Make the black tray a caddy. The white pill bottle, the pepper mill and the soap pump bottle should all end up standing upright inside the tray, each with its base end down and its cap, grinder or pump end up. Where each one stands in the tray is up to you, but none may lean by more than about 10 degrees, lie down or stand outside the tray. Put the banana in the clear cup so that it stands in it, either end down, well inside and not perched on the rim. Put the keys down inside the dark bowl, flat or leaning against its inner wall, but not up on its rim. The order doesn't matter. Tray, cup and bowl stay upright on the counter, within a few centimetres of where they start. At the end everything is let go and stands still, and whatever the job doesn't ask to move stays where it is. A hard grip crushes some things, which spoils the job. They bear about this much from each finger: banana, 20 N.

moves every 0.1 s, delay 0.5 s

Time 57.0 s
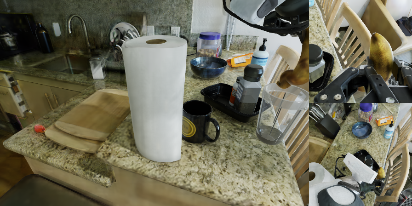C532 R585521348571561534563466430033e644466284

R497534499497502504500
R496530499497502504500
R496529499497502504500
R496527499497502503500
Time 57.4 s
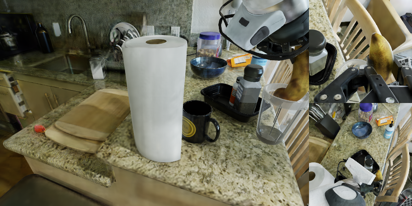C532 R585534347570562535564465432033e644466284

R496524498497502503500
R496521498498503503500
R495519498498503503500
R495518499497503504500
